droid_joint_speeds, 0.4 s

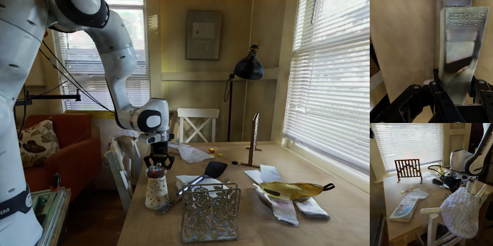R joints 21 24 3 -135 -5 159 145, 453 213 14, -1 -1 -100, 91 -42 -1, 35. Camera 250 -526 424, 39 89 -21, 92 -40 1

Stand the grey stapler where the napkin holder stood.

[0.00, 0.00, 0.00, 0.00, 0.00, 0.00, 0.00, 0.93]
